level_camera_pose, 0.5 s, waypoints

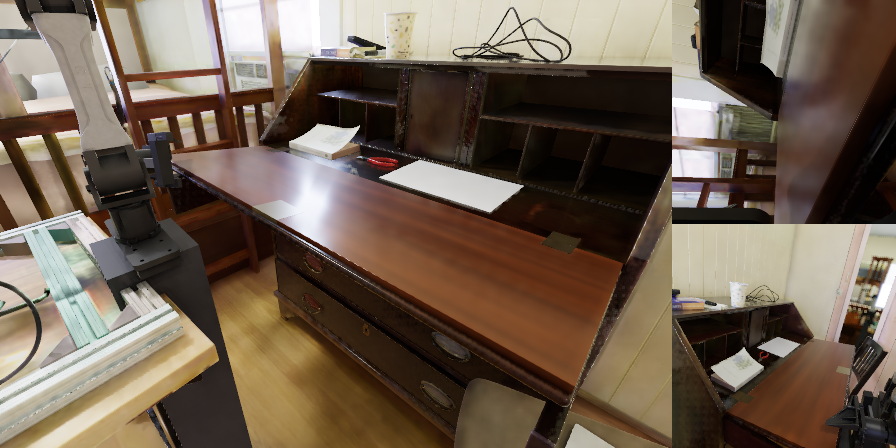R -411 257 825, 59 16 79, 4 97 -23, 74. Camera 303, -1 49 87, 100 2 0
R397564456559516579504597477074

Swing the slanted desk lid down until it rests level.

R396568457562512578503598482074
